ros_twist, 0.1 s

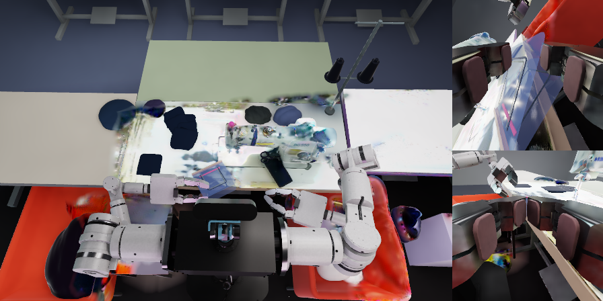R 288 -186 101, 36 92 -17, 93 -36 0, 17. L 319 109 65, 3 -99 -14, -64 9 -76, 55. Camera -129 -10 1393, 46 2 -89, 2 -100 -1

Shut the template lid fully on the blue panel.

right_twist: {linear: {x: 0.000, y: 0.000, z: 0.000}, angular: {x: -0.01, y: 0.02, z: -0.04}}
right_gripper: {position: 0.017}
left_twist: {linear: {x: -0.024, y: 0.010, z: -0.046}, angular: {x: 0.27, y: 0.24, z: -0.23}}
left_gripper: {position: 0.055}
